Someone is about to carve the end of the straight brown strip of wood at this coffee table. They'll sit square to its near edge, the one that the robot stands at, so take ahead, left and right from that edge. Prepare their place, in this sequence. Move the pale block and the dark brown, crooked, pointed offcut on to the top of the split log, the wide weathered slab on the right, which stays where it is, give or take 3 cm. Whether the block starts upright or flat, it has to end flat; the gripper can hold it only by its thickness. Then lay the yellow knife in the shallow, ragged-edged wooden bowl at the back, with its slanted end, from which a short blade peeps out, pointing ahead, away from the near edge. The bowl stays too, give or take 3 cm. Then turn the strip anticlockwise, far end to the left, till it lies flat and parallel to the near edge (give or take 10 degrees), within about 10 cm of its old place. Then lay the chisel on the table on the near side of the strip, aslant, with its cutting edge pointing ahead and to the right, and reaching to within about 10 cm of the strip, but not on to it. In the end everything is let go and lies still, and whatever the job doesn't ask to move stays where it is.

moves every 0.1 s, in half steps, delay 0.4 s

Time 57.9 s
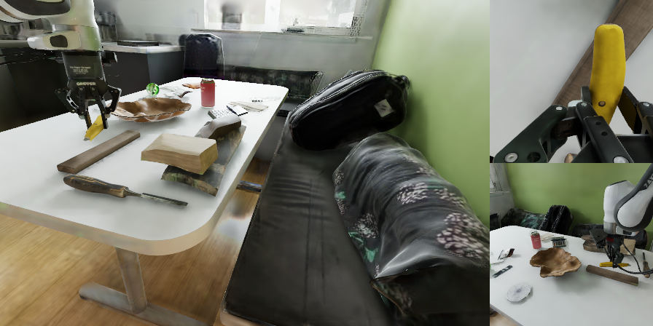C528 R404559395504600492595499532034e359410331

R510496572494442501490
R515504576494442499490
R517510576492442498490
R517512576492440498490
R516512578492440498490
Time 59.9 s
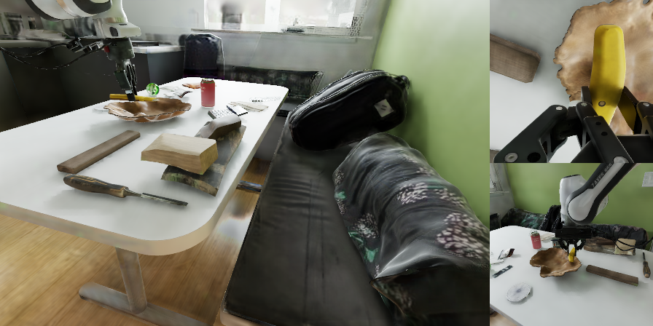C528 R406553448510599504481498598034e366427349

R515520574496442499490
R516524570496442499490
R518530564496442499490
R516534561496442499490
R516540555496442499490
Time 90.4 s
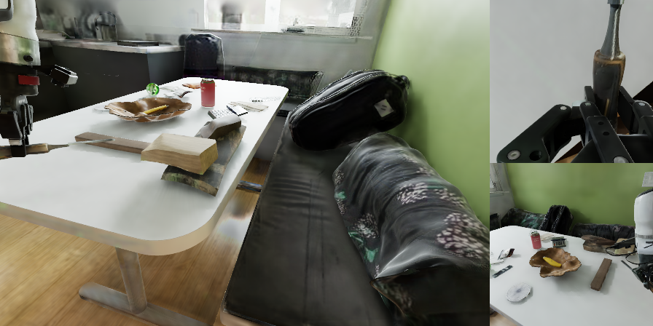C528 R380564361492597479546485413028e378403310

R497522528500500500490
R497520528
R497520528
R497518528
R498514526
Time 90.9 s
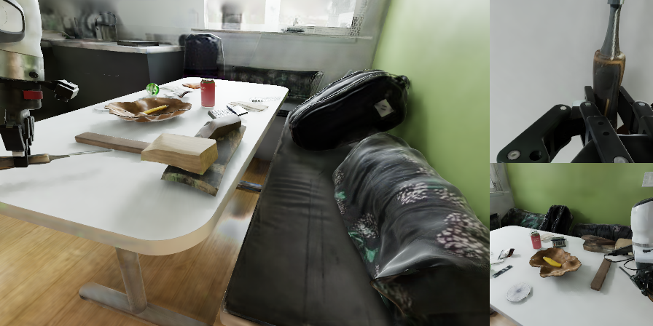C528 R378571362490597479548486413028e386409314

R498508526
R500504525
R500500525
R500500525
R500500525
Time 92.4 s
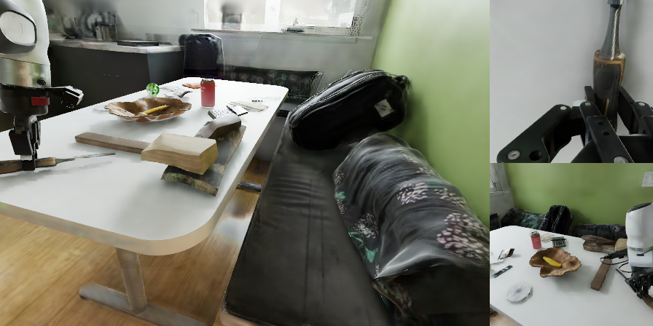C528 R377574366490597479548487413028e390412318

R500498500500498498522
R500496500500500498522
R500496500500500500514
R506458510500500500505
R509418521
R515384530
R526364531
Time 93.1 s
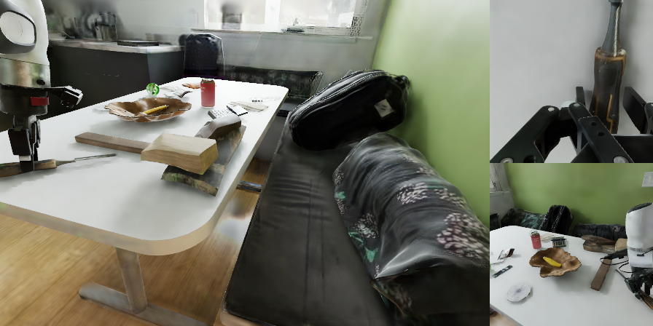C528 R377574366490597479548486413047e389412318

R529358525497496495500
R528360521497494495500
R523400508497494495500
R518440494498494493500
R510474484497496497500
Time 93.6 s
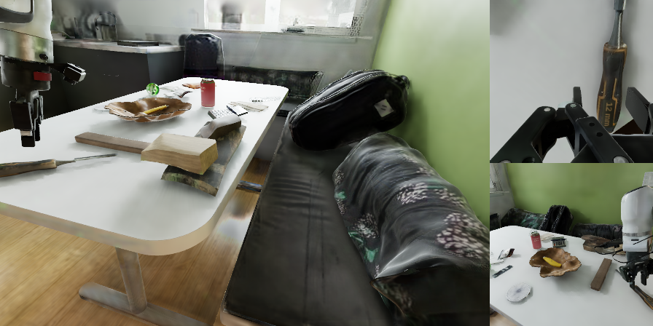C528 R378560374488597481546489412050e381406312

R504492482
R500498484
R497500485499500506500
R498500489
R499498494
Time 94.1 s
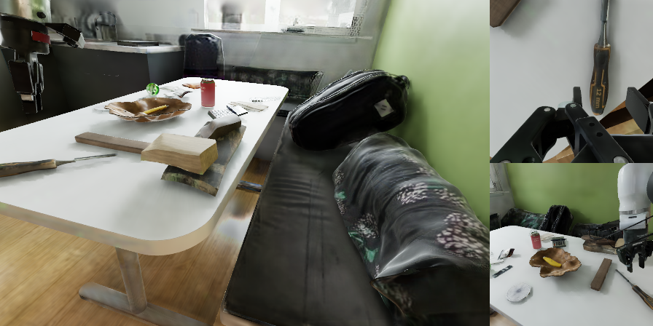C528 R381545377493598480547486413050e361399308

hold
hold
hold
hold
hold
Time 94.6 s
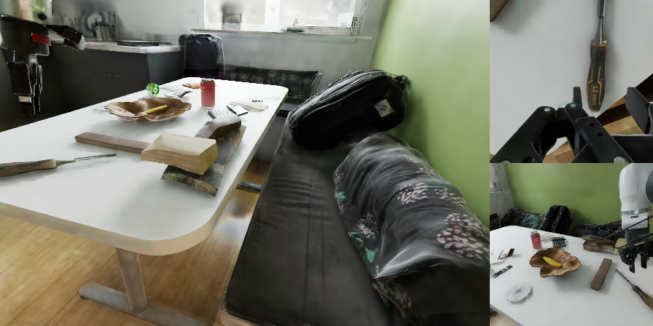C528 R381545375490597480548487413050e360399307

hold
hold
hold
hold
hold
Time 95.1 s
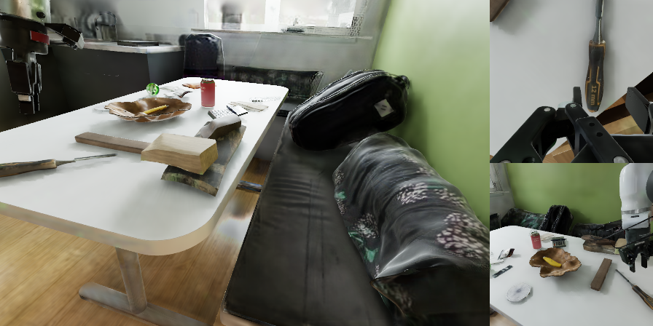C528 R381545375491597480548486413050e359399307

hold
hold
hold
hold
hold
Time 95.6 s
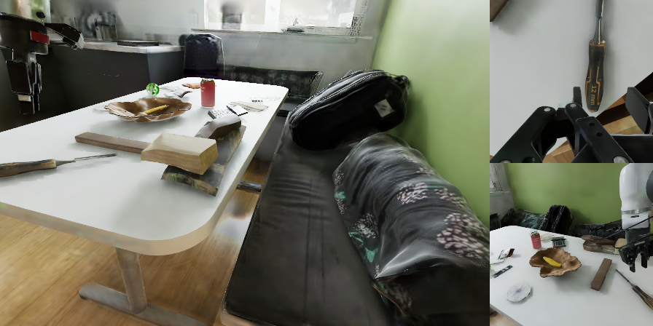C528 R381545375491597480548486413050e359399307

hold
hold
hold
hold
hold
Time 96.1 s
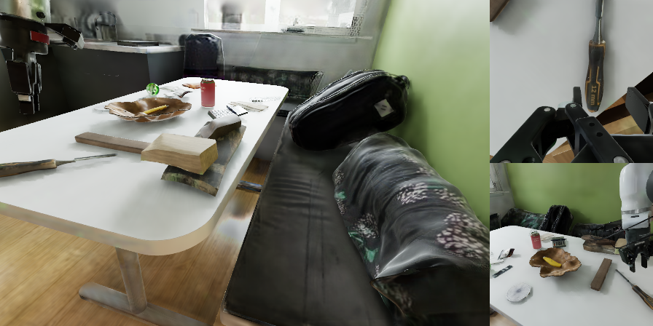C528 R381545375491597480548486413050e359399307

done
